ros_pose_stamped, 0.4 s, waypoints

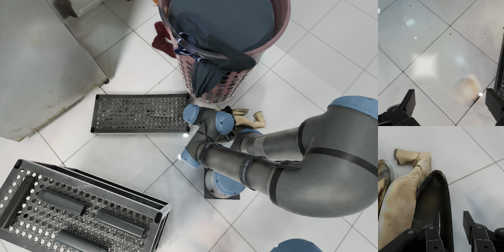R -67 -466 91, -71 3 -70, -22 94 26, 31. L 373 297 488, 48 1 -88, 0 -100 -1, 88. Camera 149 -203 999, 1 -30 -95, -100 -3 0
right_pose: {position: {x: -0.0666, y: -0.4665, z: 0.0914}, orientation: {x: 0.153, y: -0.910, z: -0.077, w: 0.378}}
right_gripper: {position: 0.0315}
left_pose: {position: {x: 0.3730, y: 0.2967, z: 0.4876}, orientation: {x: -0.969, y: 0.000, z: -0.247, w: 0.006}}
left_gripper: {position: 0.0875}

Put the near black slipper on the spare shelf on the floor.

right_pose: {position: {x: -0.0705, y: -0.4667, z: 0.0896}, orientation: {x: 0.154, y: -0.912, z: -0.079, w: 0.371}}
left_gripper: {position: 0.0876}
